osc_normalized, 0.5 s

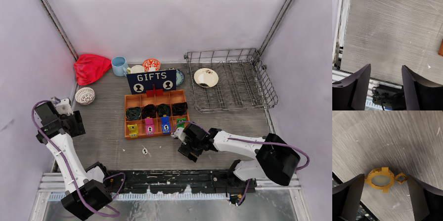R 138 -123 24, 17 32 -93, 89 -46 0, 69. L 184 406 195, 55 16 -82, 27 -96 -1, 48. Camera -167 -5 978, 50 1 -87, -1 -100 -2

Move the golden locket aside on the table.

[0.000, 0.003, -0.016, 0.002, -0.001, -0.004, 0.36, 0.000, 0.000, 0.000, 0.000, 0.000, 0.000, -0.14]
